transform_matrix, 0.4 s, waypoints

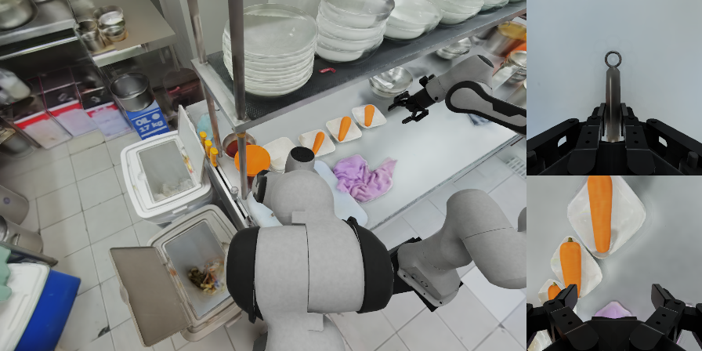R 496 -621 171, 33 32 -89, -73 -51 -45, 85. L 427 -15 52, -3 1 -100, -100 -2 3, 16. Camera 149 305 946, 43 -28 -86, -52 -85 2
right matrix: 0.601 -0.729 0.328 0.496 -0.797 -0.514 0.319 -0.621 -0.064 -0.453 -0.889 0.171; gripper: 0.085
left matrix: 0.021 -0.999 -0.026 0.427 -1.000 -0.021 0.009 -0.015 -0.009 0.026 -1.000 0.052; gripper: 0.016

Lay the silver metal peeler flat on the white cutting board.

right matrix: 0.605 -0.726 0.325 0.497 -0.793 -0.517 0.323 -0.620 -0.067 -0.453 -0.889 0.172
left matrix: -0.002 -1.000 0.000 0.429 -1.000 0.002 0.002 -0.025 -0.002 0.000 -1.000 0.051; gripper: 0.000
